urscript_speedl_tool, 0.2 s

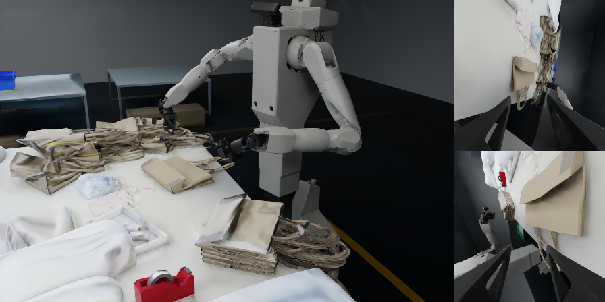R -313 752 2425, 31 47 -83, -16 88 44, 62. L -30 680 1834, -72 47 51, -38 -88 28, 62. Base. Head 0 52. Camera 960, 0 34 94, 100 0 0

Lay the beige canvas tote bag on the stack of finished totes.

speedl(in_tool([0.000, 0.000, 0.000, 0.00, 0.00, 0.00]), a=5) # right
rq_move(81) # right
speedl(in_tool([0.000, 0.000, 0.000, 0.00, 0.00, 0.00]), a=5) # left
rq_move(80) # left
set_base([0.032, -0.035, 0.03])
set_head([0.00, 0.00])
